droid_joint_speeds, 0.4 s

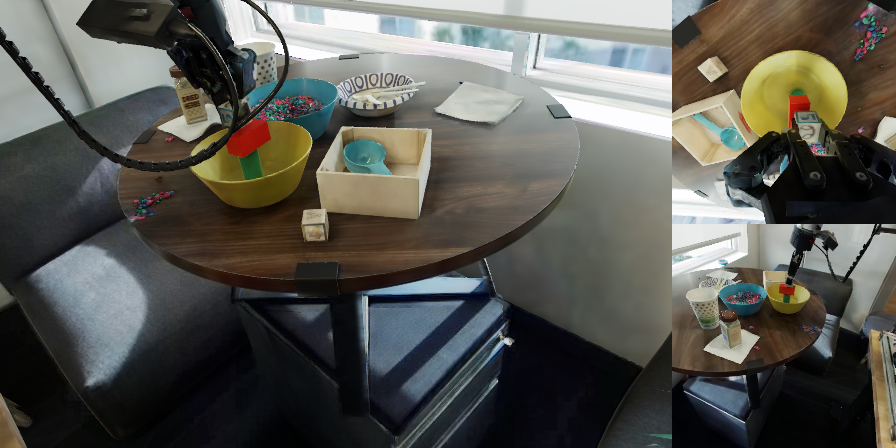R joints 9 -7 -15 -137 1 141 -17, 525 -42 125, 17 4 -98, -18 98 0, 30. Camera 227 -580 371, 51 61 -61, 71 -70 -11

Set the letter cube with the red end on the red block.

[0.00, 0.00, 0.00, 0.00, 0.00, 0.00, 0.00, 1.00]
